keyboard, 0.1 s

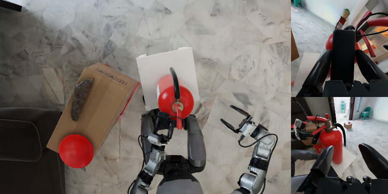R 313 913 -276, -80 31 51, 53 -3 85, 60. L 61 989 -335, 22 19 96, 84 -54 -9, 56. Camera 1757, -3 97 -22, 100 3 0

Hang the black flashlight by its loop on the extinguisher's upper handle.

L> a1 z18
